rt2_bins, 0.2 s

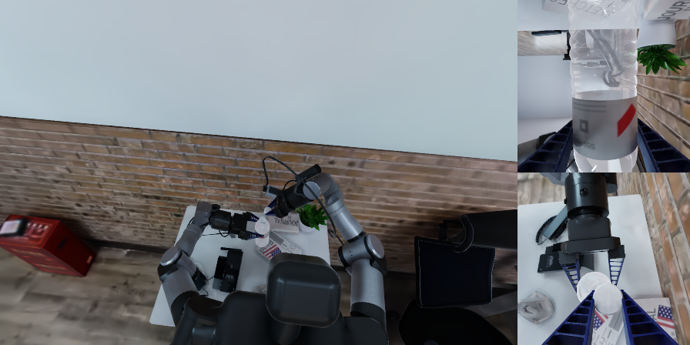R 476 59 338, 4 66 -75, 100 -6 0, 29. L 453 75 216, 2 -95 -31, 100 2 0, 65. Camera -109 65 1265, 65 4 -76, 10 -100 3

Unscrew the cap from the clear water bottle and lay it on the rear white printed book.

0 156 106 123 129 128 92 255 128 128 128 128 128 128 195
